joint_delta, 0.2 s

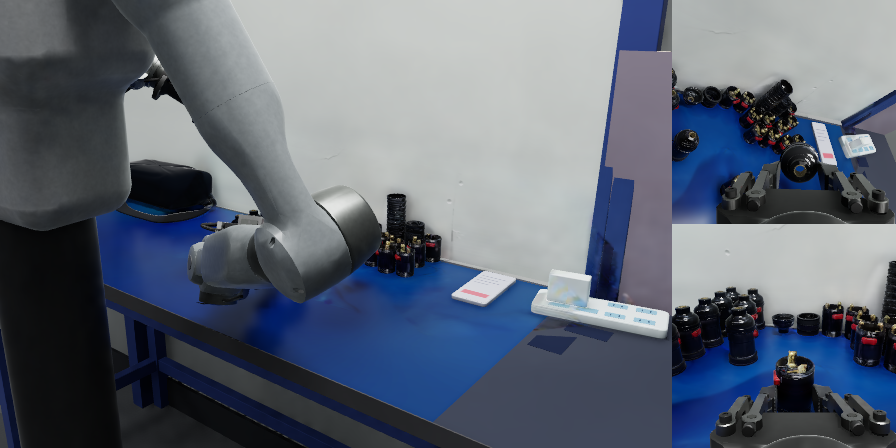R joints -54 60 -34 89 33 10 41, 491 -22 20, 92 25 -31, 26 -97 0, 34. L joints 30 -31 15 -119 -117 31 -28, 456 45 264, 47 -68 -56, -25 -71 66, 39. Camera -461 -743 475, 79 52 -31, 55 -83 0

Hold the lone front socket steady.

R500499502502501499501486 L500500500500500500500490
